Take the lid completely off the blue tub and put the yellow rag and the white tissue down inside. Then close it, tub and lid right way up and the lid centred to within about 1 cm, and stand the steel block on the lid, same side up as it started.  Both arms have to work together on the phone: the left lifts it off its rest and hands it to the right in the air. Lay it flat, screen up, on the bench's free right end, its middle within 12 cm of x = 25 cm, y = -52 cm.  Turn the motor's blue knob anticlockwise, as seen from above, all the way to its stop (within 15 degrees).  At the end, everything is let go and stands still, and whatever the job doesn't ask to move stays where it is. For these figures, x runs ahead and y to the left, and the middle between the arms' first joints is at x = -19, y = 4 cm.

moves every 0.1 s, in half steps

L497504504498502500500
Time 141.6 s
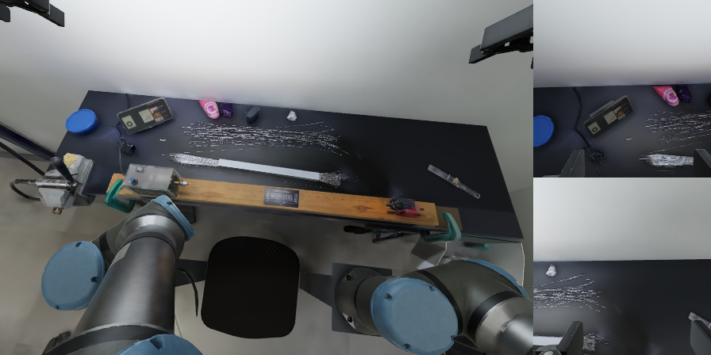C568 R589561323504587549600501490087 L409560342506587548599499488087

L486516514494506499500
L471534530488514497500
L455554544481522494500
L442574555477530491500
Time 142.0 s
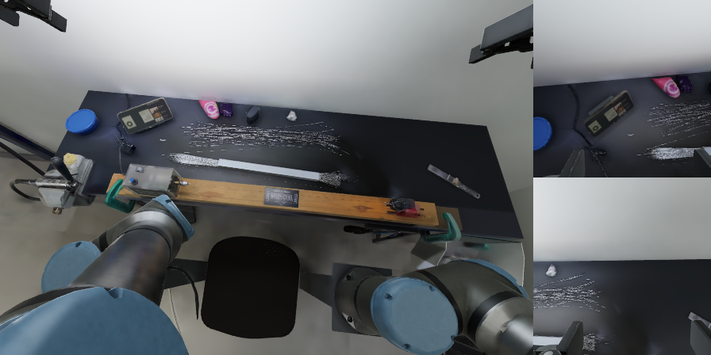C568 R589561323504587549600501490087 L404567348513591540598496479087

L433594561472536487500
L429612563472542483500
L425630564471546479500
L425646560473548473500
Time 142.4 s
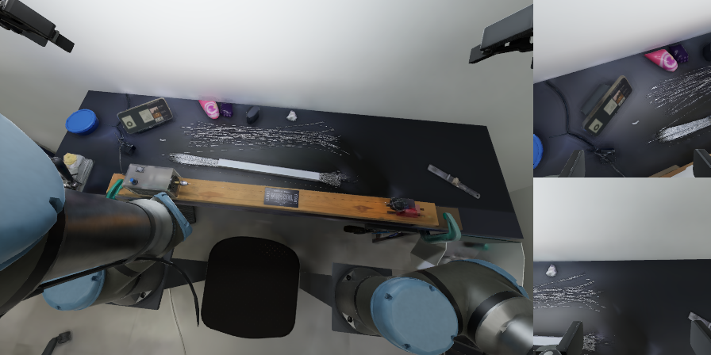C568 R589561323504587549600501490087 L391588359531594517587479456087

L430658551476548469500
L437666542480548466500
L445668531483544464500
L454664522487540463500
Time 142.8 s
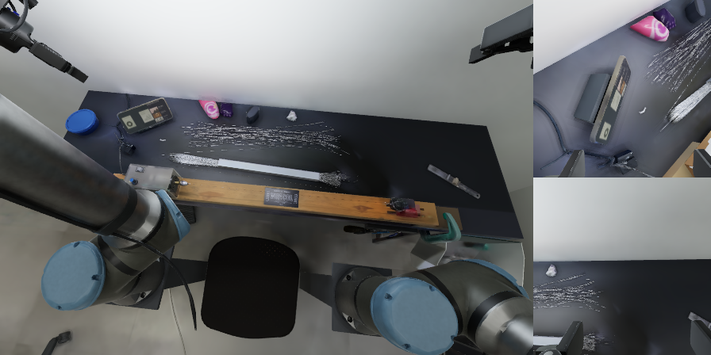C568 R589561323504587549600501490087 L379618367552585493564456437087

L465654510489536463500
L476638503494530466500
L484616498494524470500
L489588495497518478500
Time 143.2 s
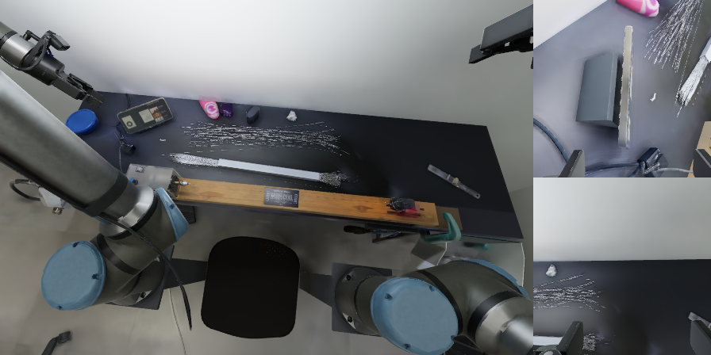C568 R589561323504587549600501490087 L375642367566573479542442430087

L494556499498512486500
L498526498499504494500
L498506500
hold
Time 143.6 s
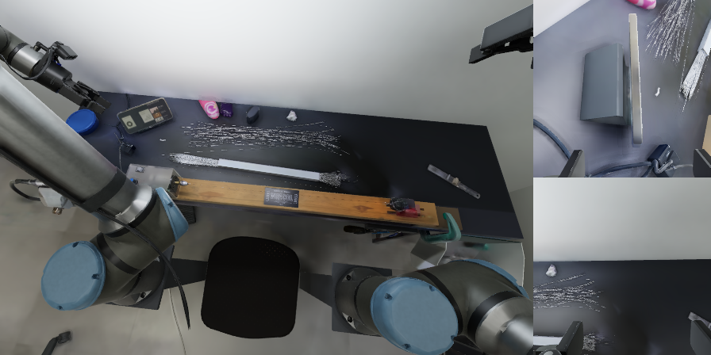C568 R589561323504587549600501490087 L375647367568570476537440429087

hold
hold
L502502500500500500482
L506504499500500500482
L508504499500500500465
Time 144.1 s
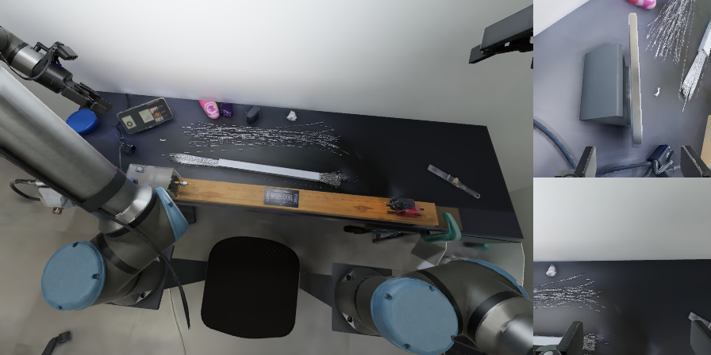C568 R589561323504587549600501490087 L375647367568570476537440429070

L510504499500500500481
L508504499500498500466
L510504497500498500481
L514508496502500500478
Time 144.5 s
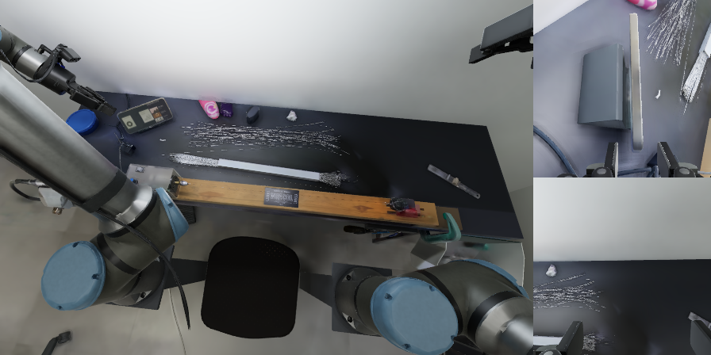C568 R589561323504587549600501490087 L377649366568569477537440429035

L519514494502500500494
L523520493502500500495
L521518493
L520516496
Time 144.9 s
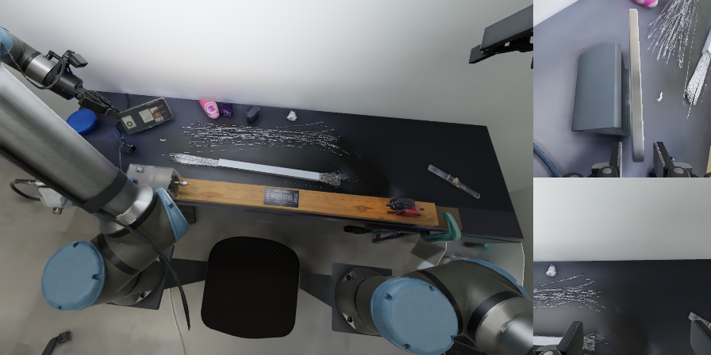C568 R589561323504587549600501490087 L380652365569569477537440429029

L516512496
L514510496
L510506497
L508504499
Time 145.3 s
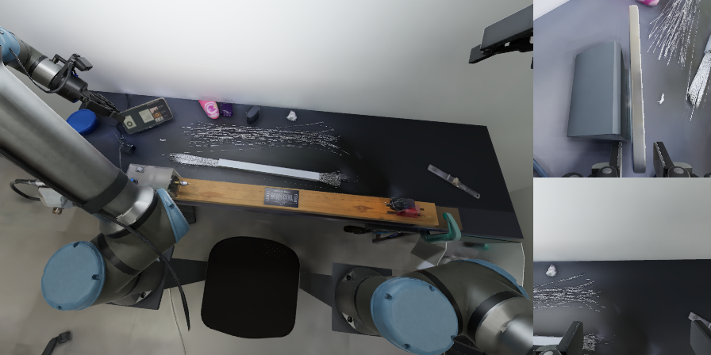C568 R589561323504587549600501490087 L382654364569569477537440429029

L506502499
L504502500
hold
L500498500500500500470
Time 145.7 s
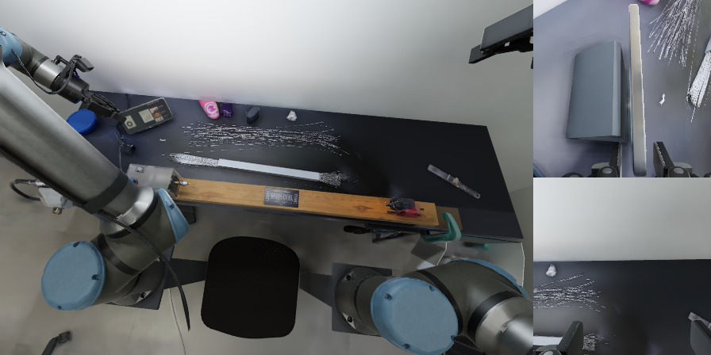C568 R589561323504587549600501490087 L383655364569569477537440429029

L500498500500500500470
L500498500500500500471
L500498502500500500487
L500498502500500500487
L500498502500500500487
L502488498
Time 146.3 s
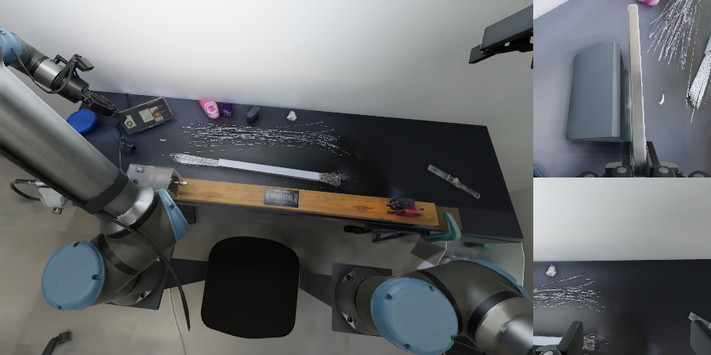C568 R589561323504587549600501490087 L383654364569569477537440429012

L503476496
L503466494
L501466494
L501466496
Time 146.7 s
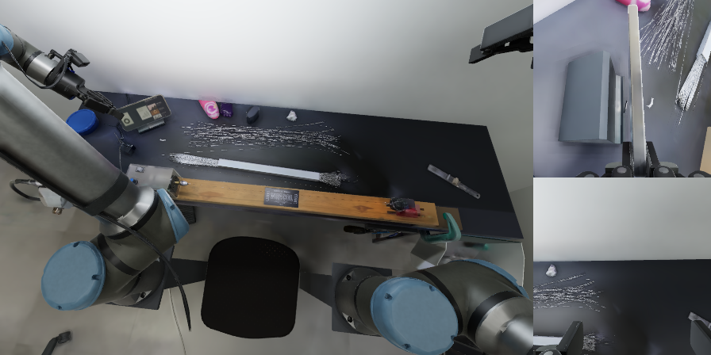C568 R589561323504587549600501490087 L384649363569569477537440429012

L500478496
L500490498
hold
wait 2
L526488497498498500490
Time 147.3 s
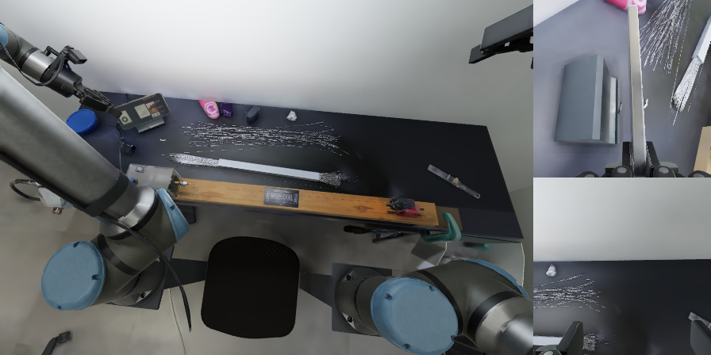C568 R589561323504587549600501490087 L384647363569569477537440429012

L599458484491492495490
L695420462483484490490
L773394426474476483490
L690428442480484488490
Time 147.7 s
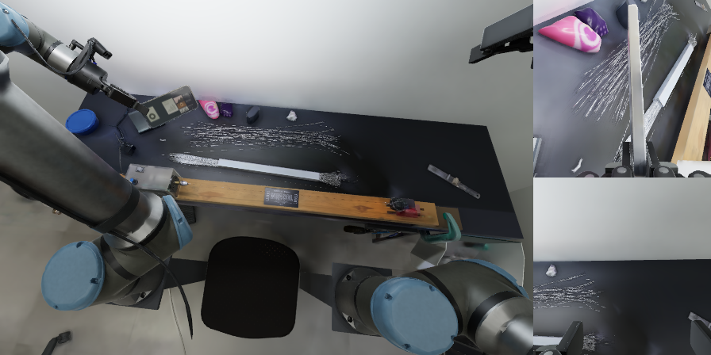C568 R589561323504587549600501490087 L418633355575562477539430440012

L701432417476482487490
L716432391470480488490
L691440398472484489490
L653456403475486491490
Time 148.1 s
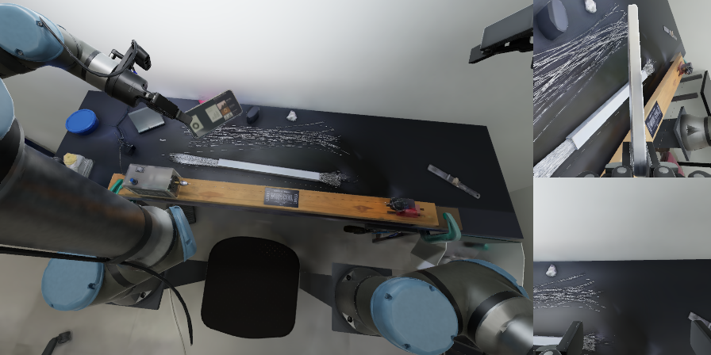C568 R589561323504587549600501490087 L452622338582553477540419456012

L629468406475488491490
L631470399475488491490
L555488455489496495490
L513498488
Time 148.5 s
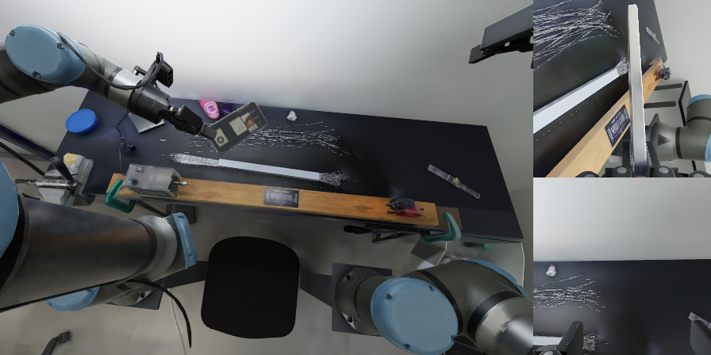C568 R589561323504587549600501490087 L469618325585547475538413468012

hold
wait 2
R496502502
R485506512500502504500
R469514526501506508500
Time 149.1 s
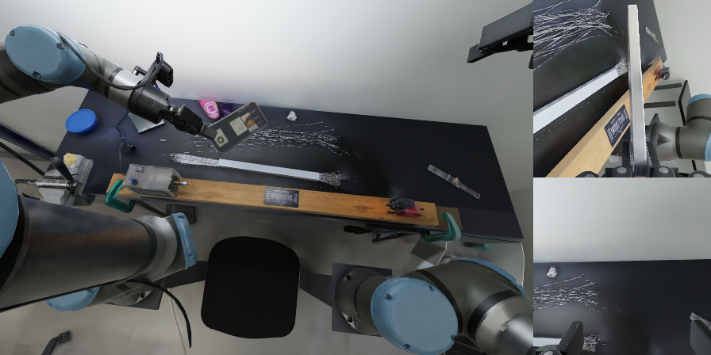C568 R588562324504587549599502489087 L469618325585547475538413467012

R451524540499508512500
R434534550500510516500
R416542557500512520500
R401550561499514524500
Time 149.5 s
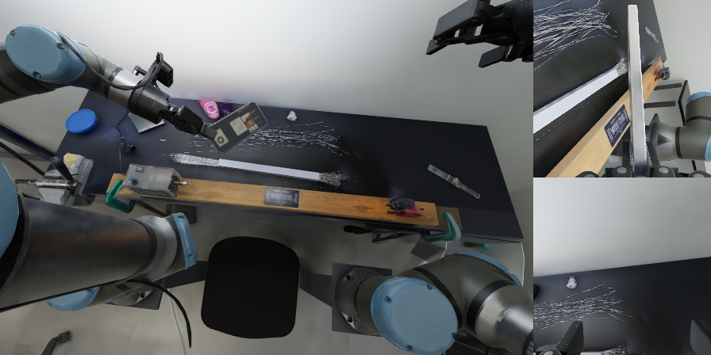C568 R576568333498587549598513482087 L469618325585546475538413468012

R386554560497516527500
R374560556495518527500
R361566547495520529500
R354572540491520529500
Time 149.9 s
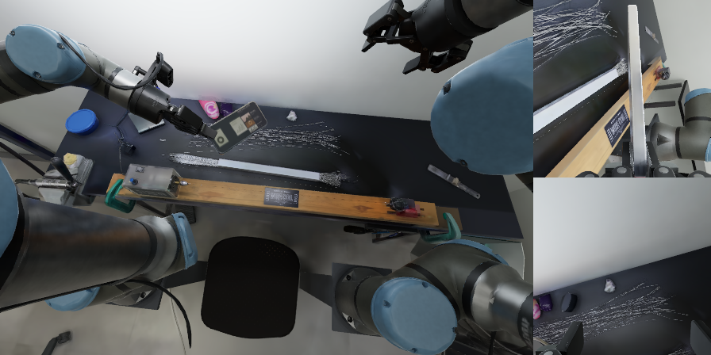C568 R553579343488587548591529470087 L469618325585546475538413468012

R350576528490520531500
R347578517488520530500
R345578503488520530500
R350576492485520528500
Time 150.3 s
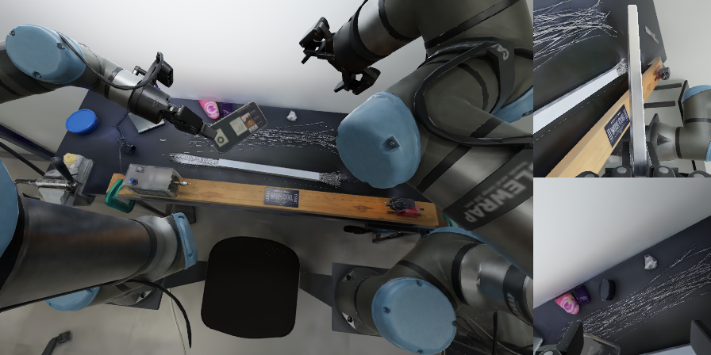C568 R525592346478587544579543456087 L469618325585546475538413468012

R357576481485518528500
R366574472483518526500
R375570465483516524500
R386562462482516520500
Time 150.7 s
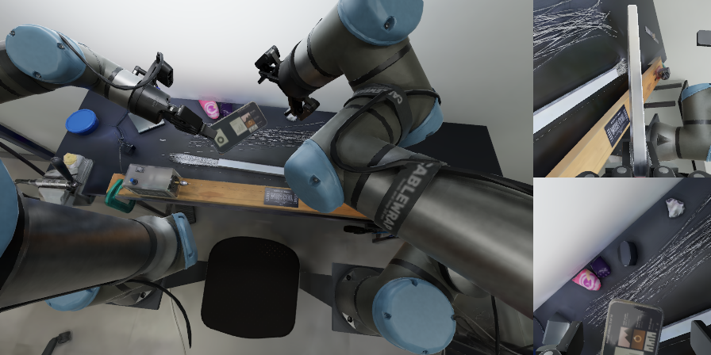C568 R502605341468587538566549443087 L469618325585546475538413468012

R402556460484514516500
R418548460486512514500
R435540464489508511500
R452530472491506509500
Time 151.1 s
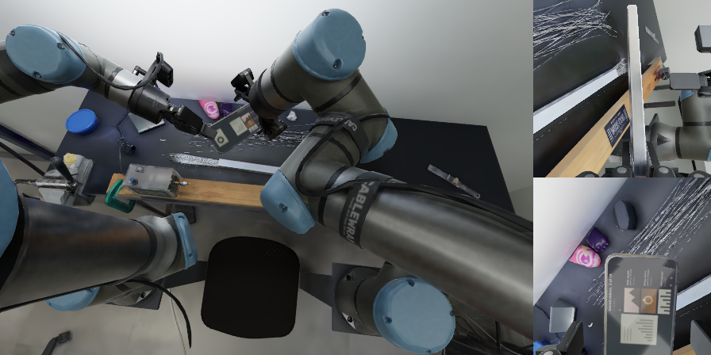C568 R488613335463587534557550434087 L469618325585546475538413468012

R470518482495504505500
R487508492
R496504497
R498502498
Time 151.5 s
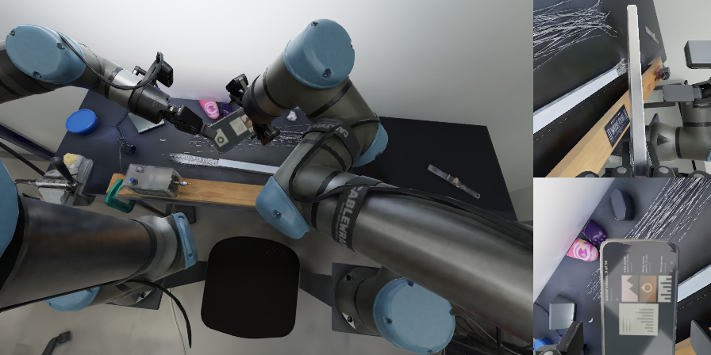C568 R485615333462587533555549433087 L469618325585546475538413468012

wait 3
R494512501
R490524503498500500500
R489532505
R489532505496500500500
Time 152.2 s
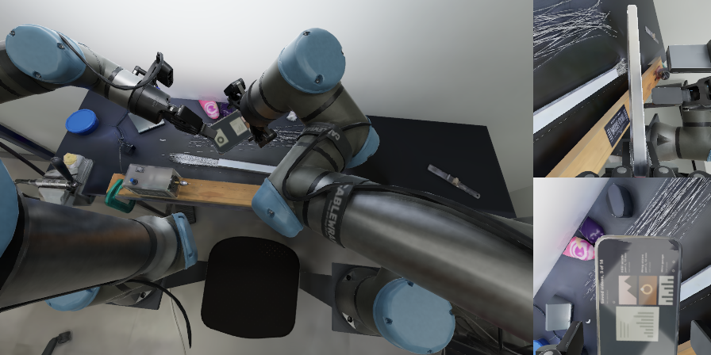C568 R483619334462587532555549432087 L469618325585546475538413468012

R491530507496502500500
R495522505
R497512508
R499510508
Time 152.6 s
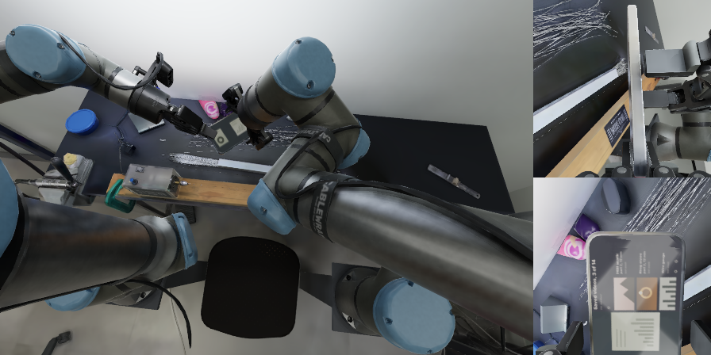C568 R482623334462587531555548431087 L469618325585546475538413468012

R499510506
R501506506
R502502504
R504502503
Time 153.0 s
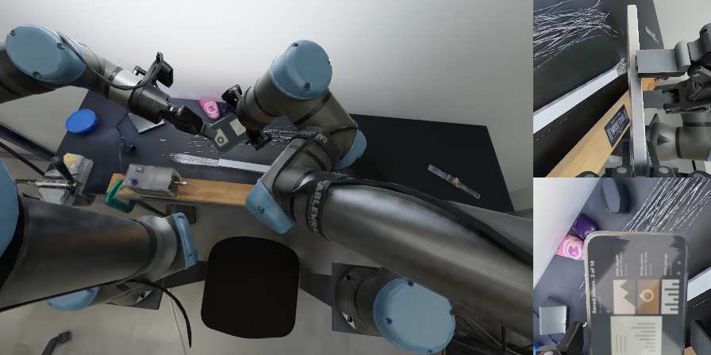C568 R481624335462587531555548431087 L469618325585546475538413468012

R504500503500500500460
R504500503500500500460
R502500502500500500460
R502500502500502500460
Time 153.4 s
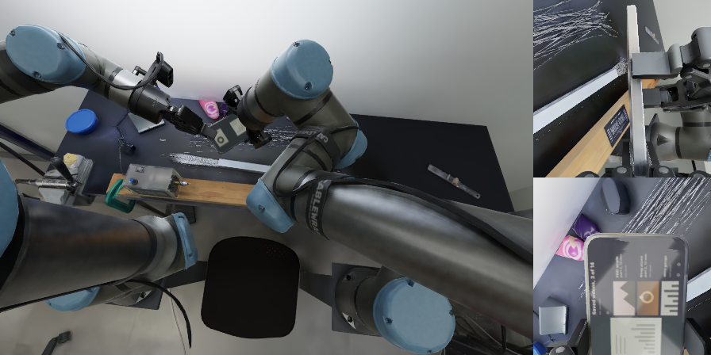C568 R482624335462587530555548431077 L469618325585546475538413468012

R502500502500502500460 L500500500500500500520
R502500502500500500460 L500500500500500500520
L492496501500500500538
L484492504500500500529
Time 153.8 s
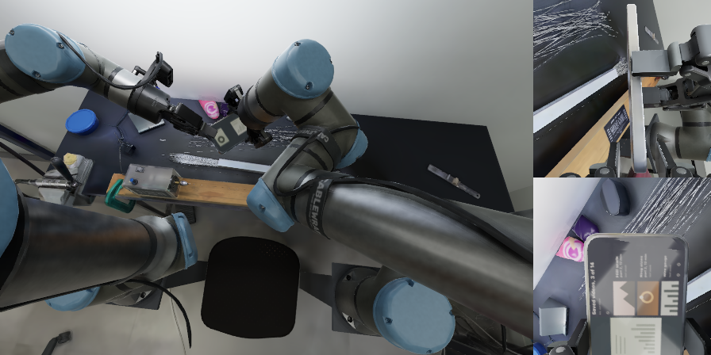C568 R482624335462587531555548431077 L468617325585546475538413468039

L479490507500500500517
L481490506500500500505
L484492504
L486492504500500500518
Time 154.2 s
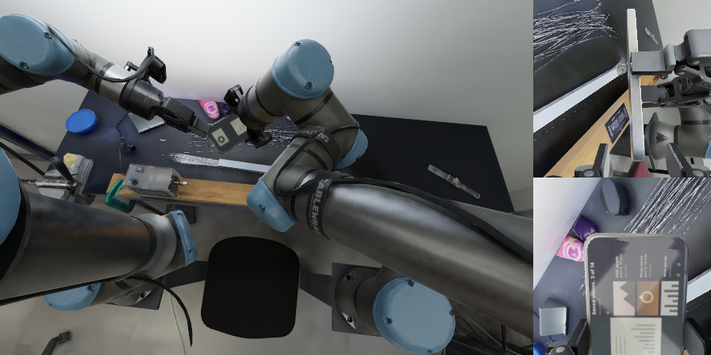C568 R482624335462587531555548431077 L465616326585546475538413468050

L486492504500500502518
L486492504500500502518
L486494504500500500505
L488494503
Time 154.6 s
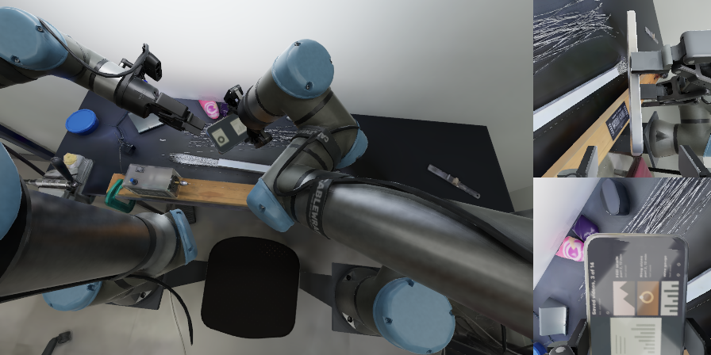C568 R482624335462587531555548431077 L463614327585547475538413468068

L490494503
L492496503
L492496503
L492496503
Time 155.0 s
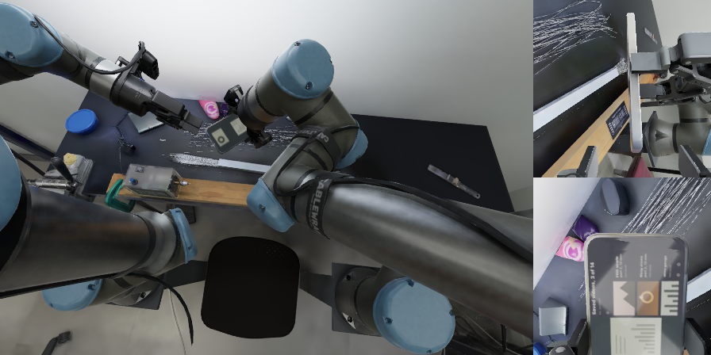C568 R482624335462587530555548431077 L462614327585546475538413468068

L494496501
R500492500 L494488501500500500519
R500484500 L496478500500500500519
R498484500 L498480502500498500518
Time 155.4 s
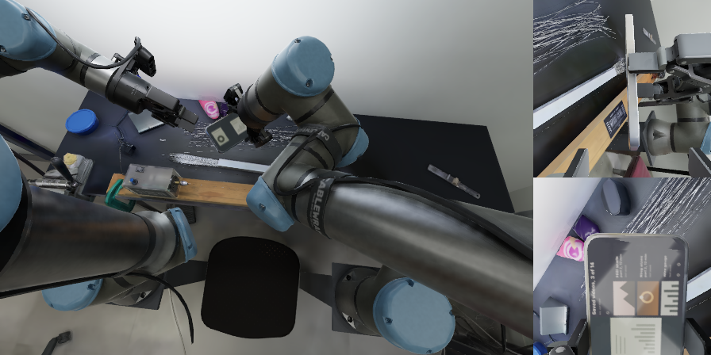C568 R482623335462587530555548431077 L461611327585546475538413468084

R498490500 L500492500500498502505
hold
hold
hold
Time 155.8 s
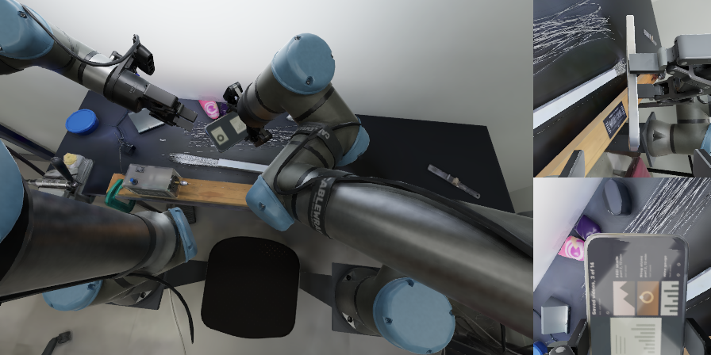C568 R482622335462587530555548431077 L461611327585547476539413468087

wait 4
R509504507500502500490
R533512524500506496490
R571526552499510490490
R614540575496516484490
R650550590494520483490
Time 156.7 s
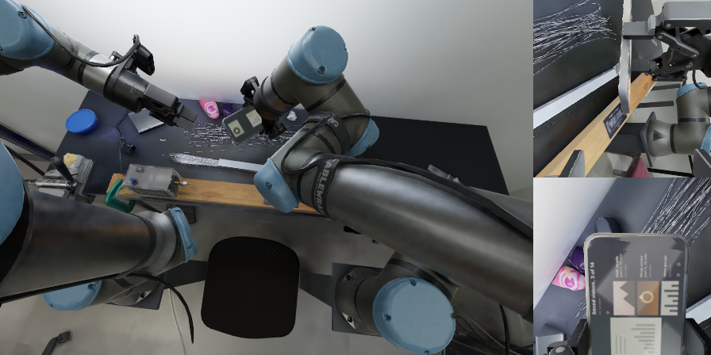C568 R495626345470590532553543427077 L461611327585547476539413468087

R687560594490524481490
R716568588487526479490
R745572575483528478490
R762574552479530480490
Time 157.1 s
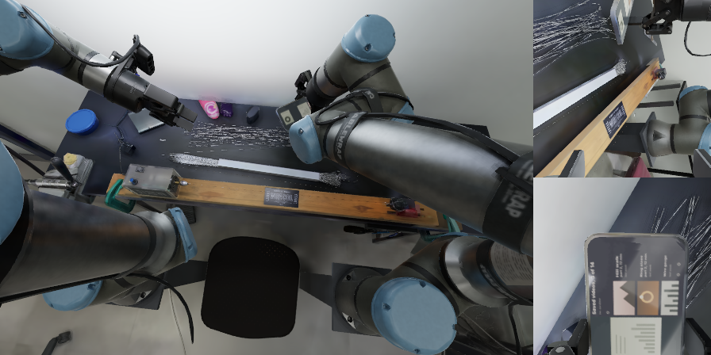C568 R535638360487595527544530416077 L461611327585547476539413468087

R772576529478530483490
R770576501476530487490
R761572474476528489490
R744566452475526493490
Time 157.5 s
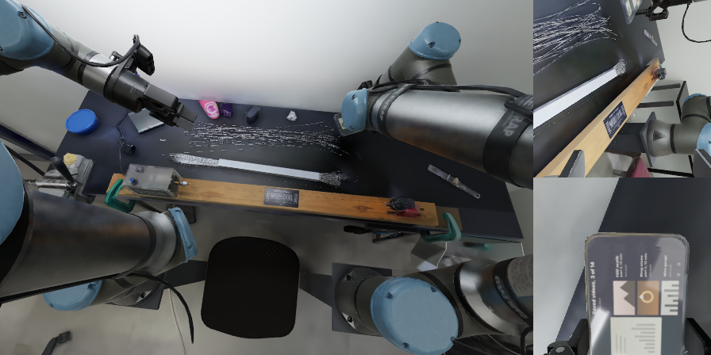C568 R583651359499599514530514406077 L461611327585547476539413468087

R718560437477524497490
R687554431480520500490
R651546431484518502490
R610534444488512501490
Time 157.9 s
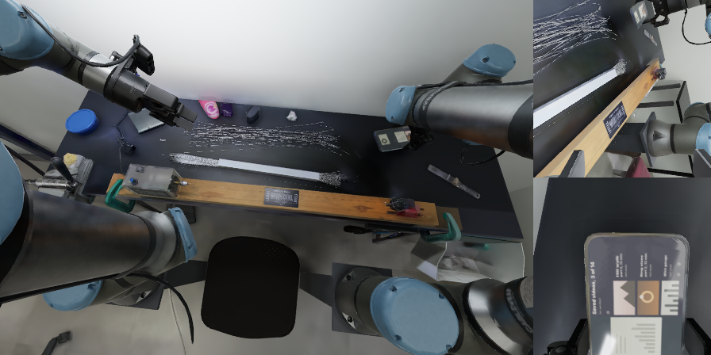C568 R615660348500600503518502402077 L461611327585547476539413468087

R566520464492508501490
R530510482
R511504493
R503504496
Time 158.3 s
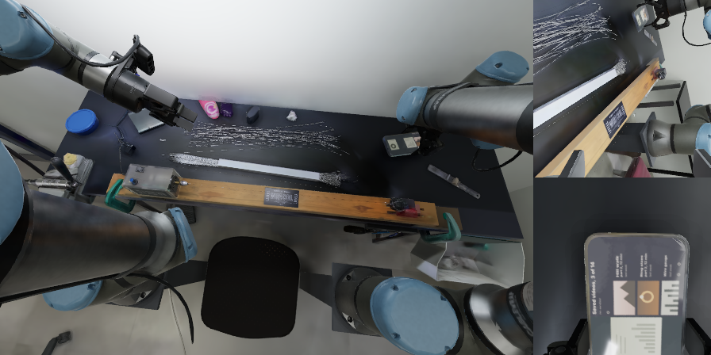C568 R621662345500600500516500401077 L461611327585547476539413468087

R504504498
R502502498
R502502498
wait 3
R500512498
R500524498
R500530498
R500524500
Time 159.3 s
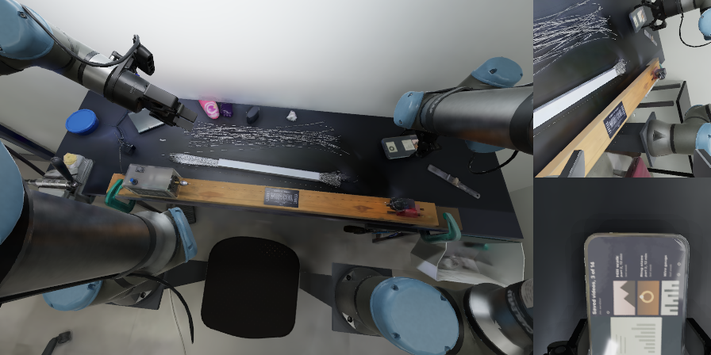C568 R621665344500600500516500401077 L461611327585547476539413468087

R500518500
R500512500
R500510498
R500506498500500500514
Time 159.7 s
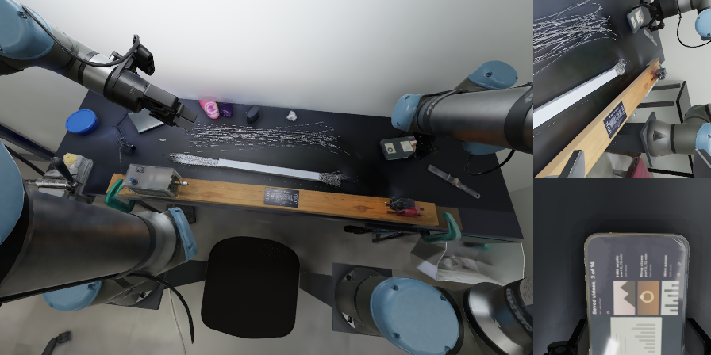C568 R621668344500600500516500401077 L461611327585547476539413468087

R500504498500500500510
R500500500500500500510
R500500500500500500506
R500488500
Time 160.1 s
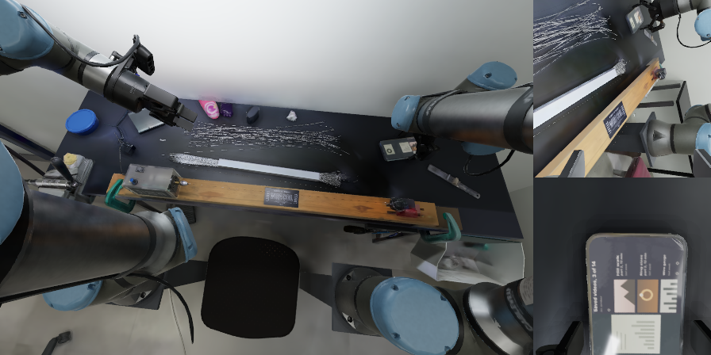C568 R621668344500600500516500401087 L461611327585547476539413468087

R500476500
R500466500
R500464502
R500470502
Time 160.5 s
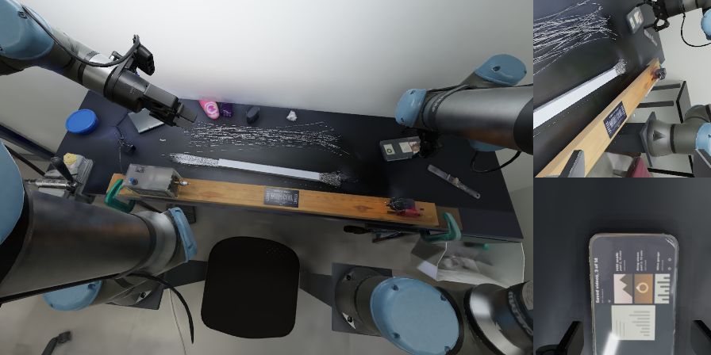C568 R621663344500600500516500401087 L461611327585547476539413468087

R500470502
R500468500
R500464502
R500464502
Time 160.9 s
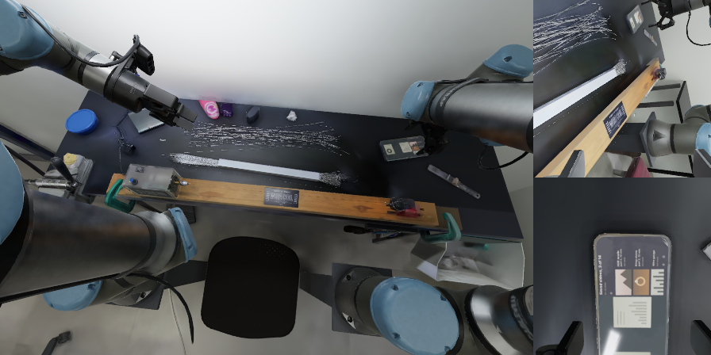C568 R621657344500600500516500401087 L461611327585547476539413468087

R500470502
R500480502
R500492502
hold
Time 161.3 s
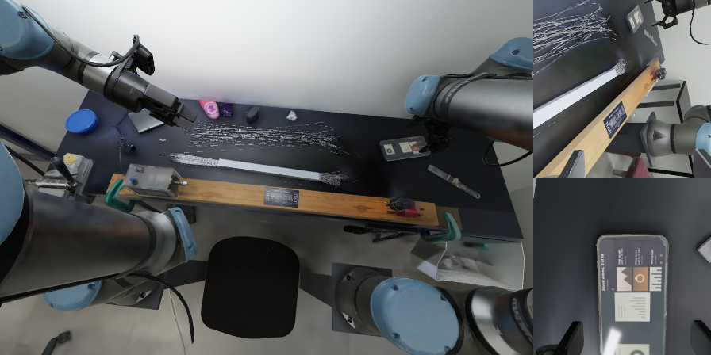C568 R621654344500600500516500401087 L461611327585547476539414468087

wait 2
L495504505502502500500
L478516515507502505500
L449534528511504511500
L421552544516504518500
L394568555519508524500
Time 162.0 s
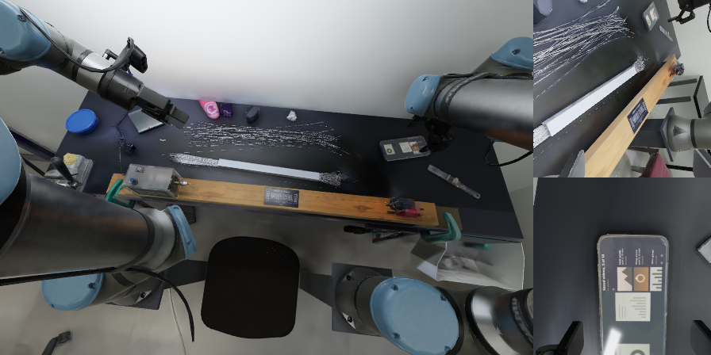C568 R621654344500600500516500401087 L451617333580555477544419461087

L367580567524508531500
L342590572525508537500
L320594576525506541500
L302594575524506545500
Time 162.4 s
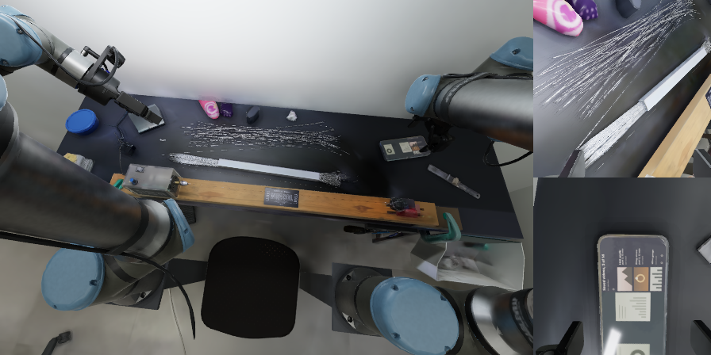C568 R621654344500600500516500401087 L422634346563576484559439447087

L285592573522504548500
L274586564520502550500
L269578554516500552500
L273564540514498551500
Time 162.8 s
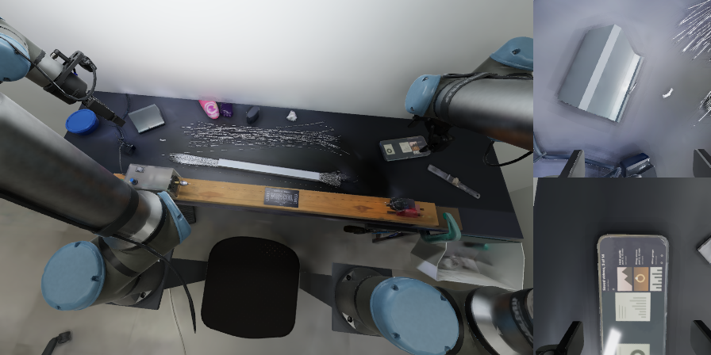C568 R621654344500600500516500401087 L381649357536593494574468440087

L284554528510498549500
L301542518507496543500
L324532509505496540500
L355522502504494532500
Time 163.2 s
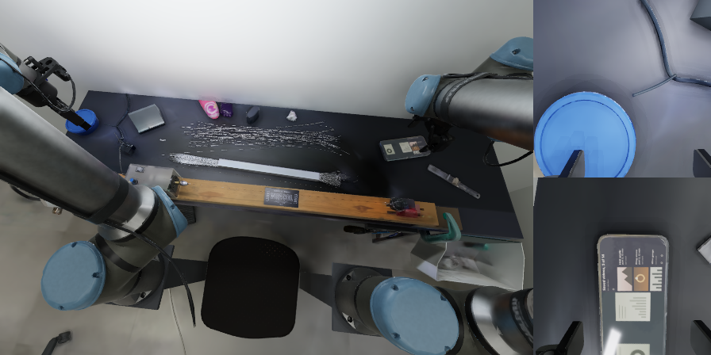C568 R621654344500600500516500401087 L346656360509600499580492441087

L391516497503496524500
L433510498500496514500
L470506500499498506500
L492502501
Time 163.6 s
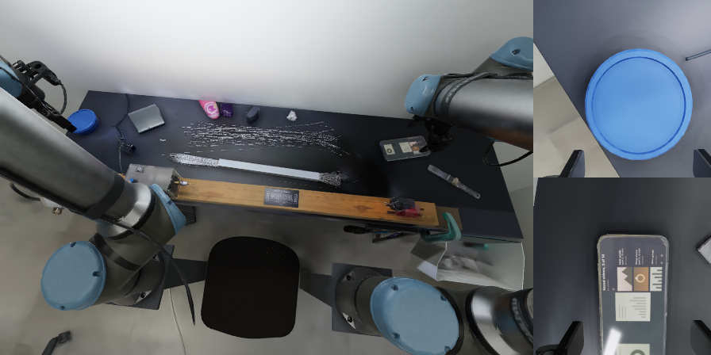C568 R621654344500600500516500401087 L334657360500600500582500443087

hold
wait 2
L500512500
L502522498
L502528498
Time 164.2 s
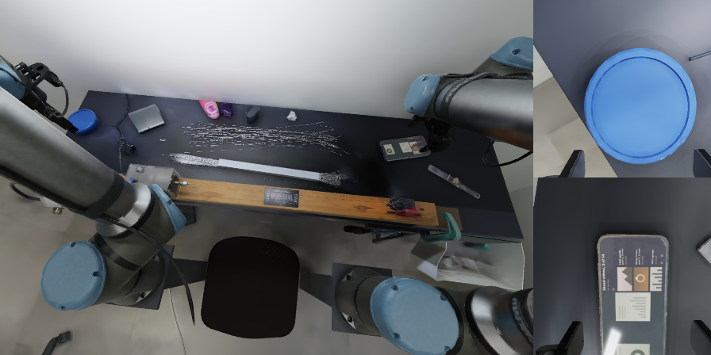C568 R621654344500600500516500401087 L334659360500600500582500443087

L502526498
L502522498
L502514498
L502512500
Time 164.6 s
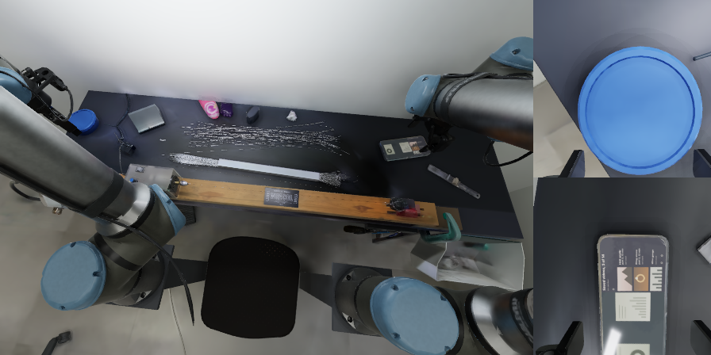C568 R621654344500600500516500401087 L335663360500600500582500443087

L502512502
L504512503
L507508507
L507504507
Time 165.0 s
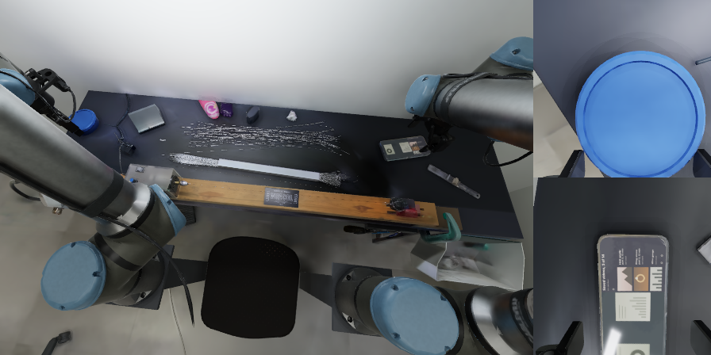C568 R621654344500600500516500401087 L335664360500600500582500443087

L505502507
L502502504
hold
L502502500500500500482
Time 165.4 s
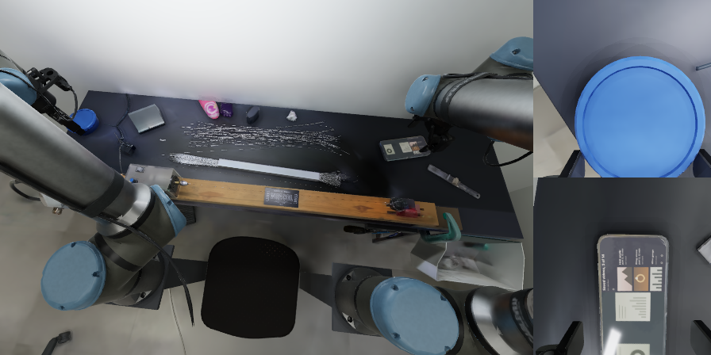C568 R621654344500600500516500401087 L336664361500600500582500443087

L500500500500500500482
L500500500500500500483
L502500500500500500484
L502502500500500500484
L500502500500500500484
L500500500
L500500498
L502500498
L502500500
L502500500
L500500500
L500488500
L500476500
